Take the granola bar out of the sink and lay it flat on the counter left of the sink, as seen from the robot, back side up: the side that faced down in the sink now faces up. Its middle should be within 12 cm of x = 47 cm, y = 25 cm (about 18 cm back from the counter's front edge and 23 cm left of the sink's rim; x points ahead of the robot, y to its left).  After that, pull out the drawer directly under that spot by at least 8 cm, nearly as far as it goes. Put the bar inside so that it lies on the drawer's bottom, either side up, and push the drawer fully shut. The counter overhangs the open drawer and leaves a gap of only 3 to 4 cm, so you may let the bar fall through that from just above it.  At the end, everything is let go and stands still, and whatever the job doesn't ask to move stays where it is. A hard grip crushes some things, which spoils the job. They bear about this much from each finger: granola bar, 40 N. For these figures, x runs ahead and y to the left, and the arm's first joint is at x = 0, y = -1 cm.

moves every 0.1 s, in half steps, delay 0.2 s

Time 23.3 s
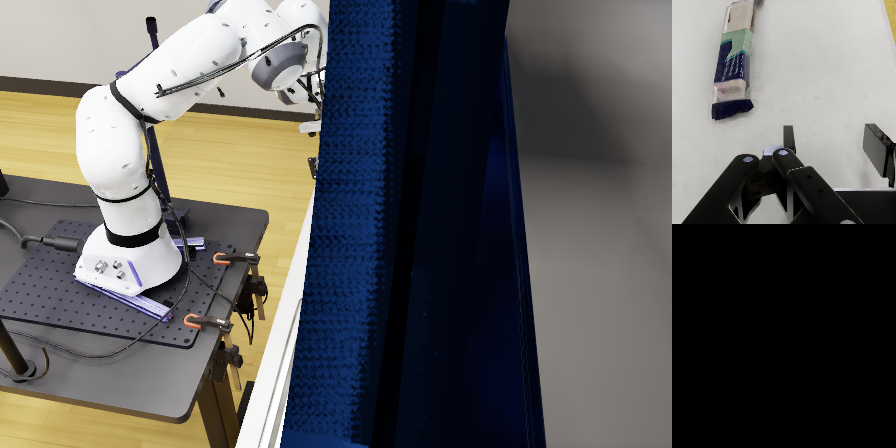C542 R500752553505572431405525519054e463624516

R421490516499492457500
R434492517500492461500
R432502518502490457500
R432512518502490453500
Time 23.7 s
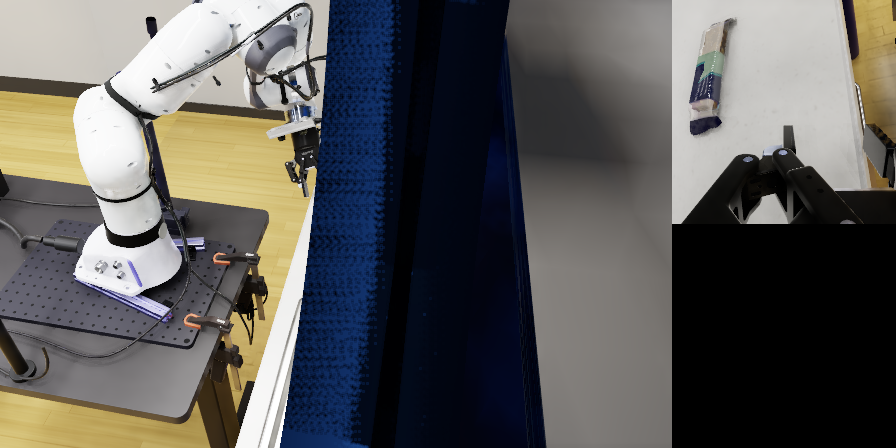C542 R485753554521568430412544517054e458619521

R455510512501490463500
R461530510499490460495
R468546510498490455495
R477570506496490452491
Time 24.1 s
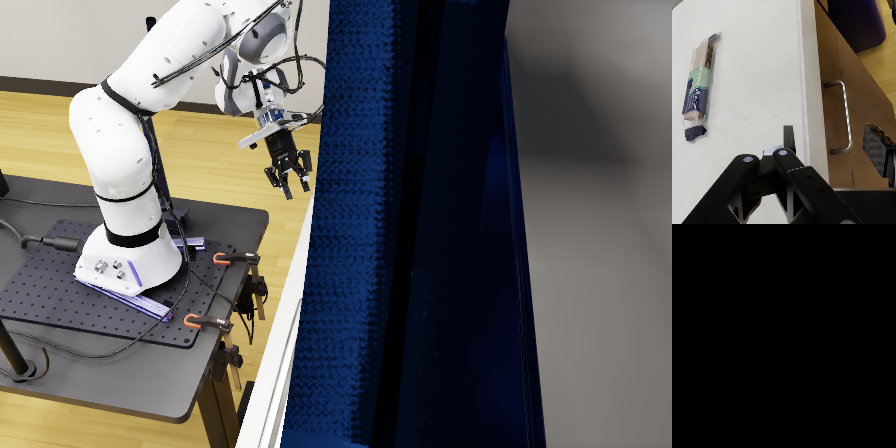C542 R475755556535563430422560515053e452620529

R479588505495490455494
R485592506496492459500
R495570511497494471500
R503562515497496478494
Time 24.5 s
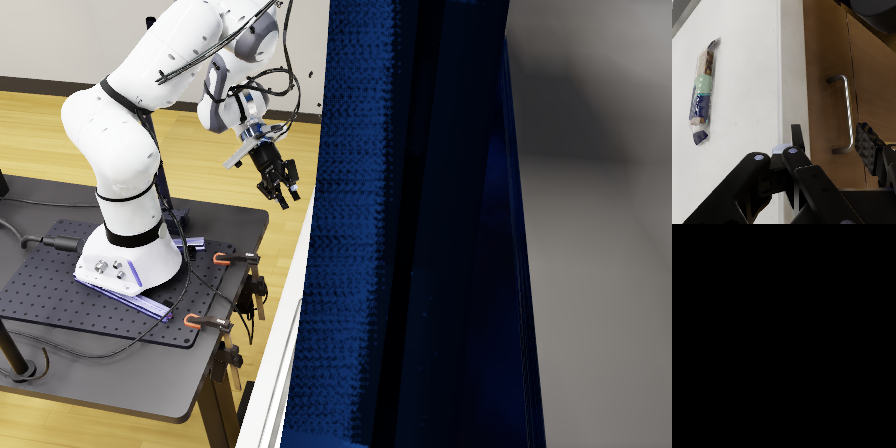C542 R471764554550552431436576512044e448625537

R508554519498496480494
R508550519499496481500
R502548518498496482500
R499546516497496485500
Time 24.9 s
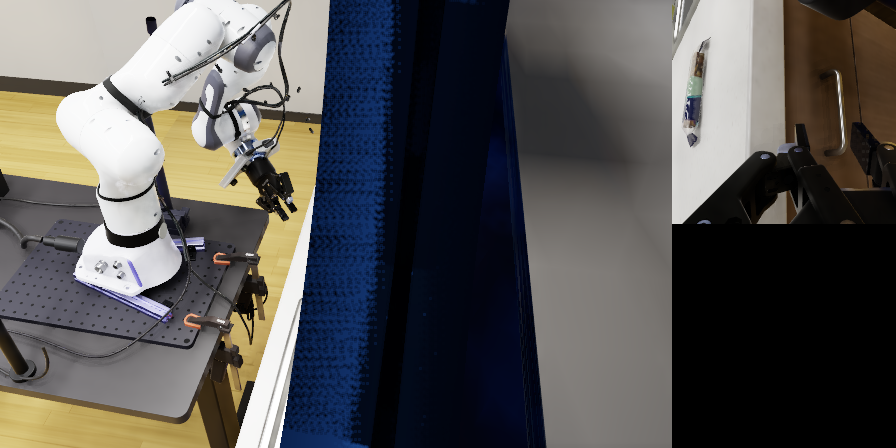C542 R471771553556547431444582511037e445634543

R497542517496496488500
R497538517498496489500
R499536516498496489500
R499534516498496489500
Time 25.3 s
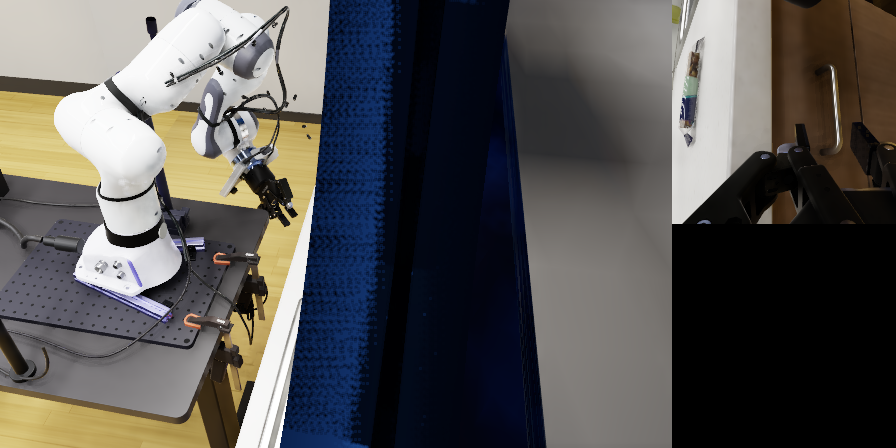C542 R471775553558543431449585510037e444639546

R499532516498496489500
R499528516499496491500
R499522516498496494500
R497518514
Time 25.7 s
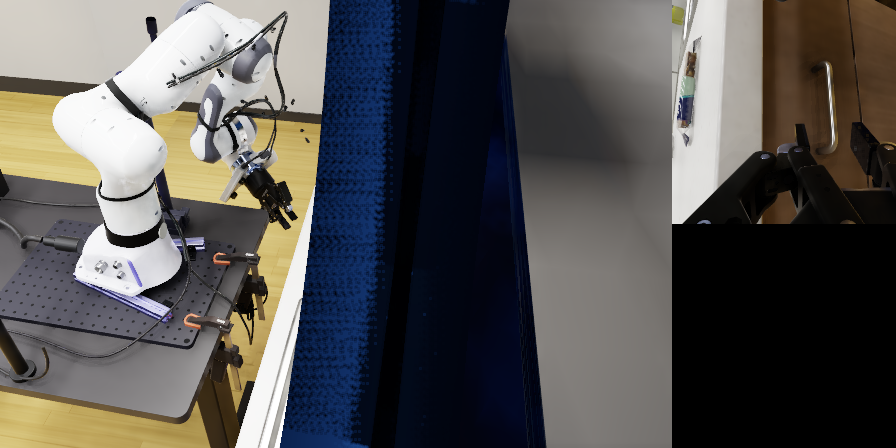C542 R471777553560540431452587509037e443642548

R497516514
R497516514
R497516514
R495516511
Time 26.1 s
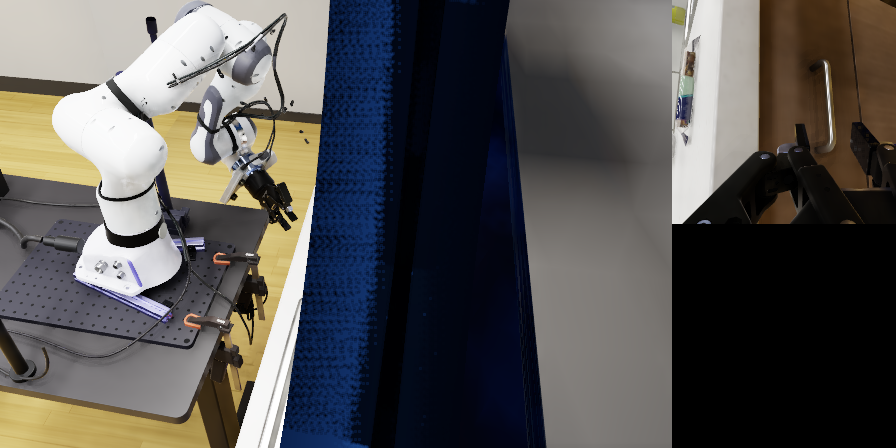C542 R472778553561540431453588509037e442644548

R493512507
R493508505
R497502502
hold
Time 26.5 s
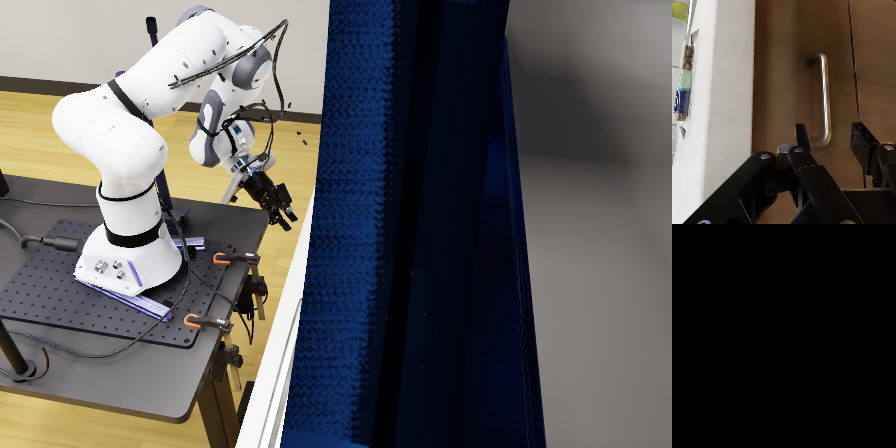C542 R471780555562538432454588508037e442647549

R503496501
R502496499
R501496497
R501496497
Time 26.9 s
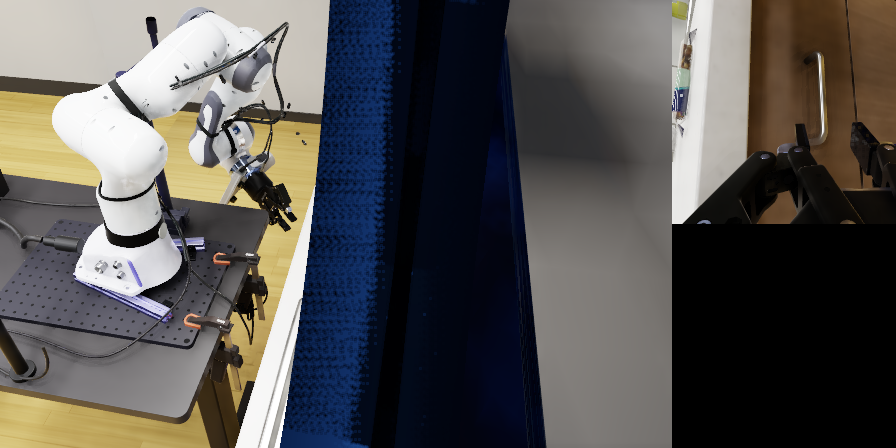C542 R471780555562538432454589508037e442647549

R501496497
R501496497
R501496497
R499496498
R499496498
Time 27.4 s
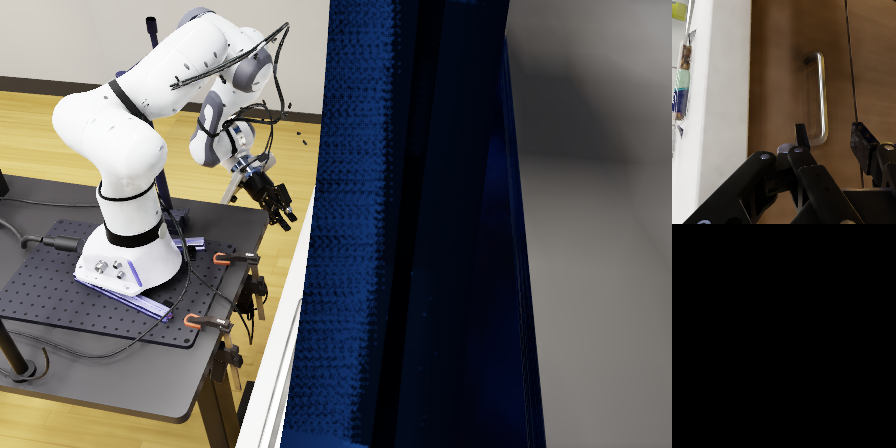C542 R471780555562539431454588508037e443647548

R499496498
R515514480500498500494
R530530462500498500494
R535536459
R537546455
R532550458
